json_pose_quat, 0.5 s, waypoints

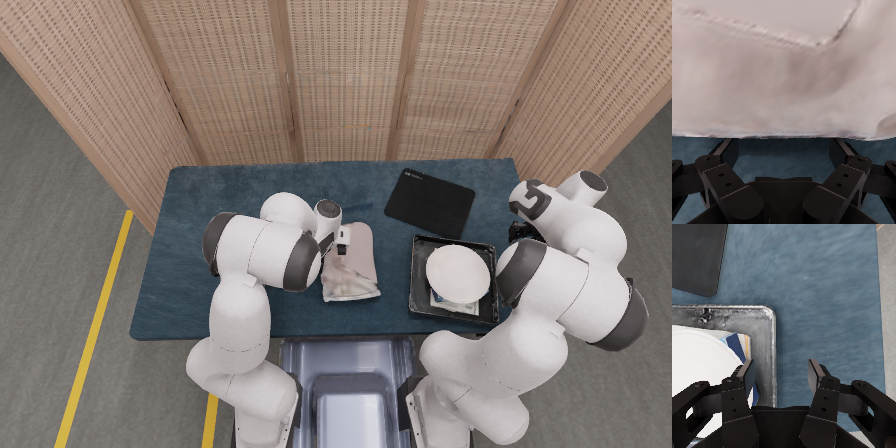R 446 -525 173, 2 12 -99, -13 -98 -12, 49. L 447 123 16, -1 15 -99, -100 -2 0, 84. Camera -126 28 1239, 50 2 -86, 3 -100 -1
{"right": {"position": [0.446, -0.525, 0.173], "rotation": [0.058, -0.996, 0.068, -0.005], "gripper": 0.049}, "left": {"position": [0.447, 0.123, 0.016], "rotation": [0.051, -0.713, 0.697, 0.055], "gripper": 0.084}}

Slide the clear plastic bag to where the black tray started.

{"right": {"gripper": 0.050}, "left": {"position": [0.447, 0.148, 0.119], "rotation": [0.050, -0.710, 0.700, 0.052]}}
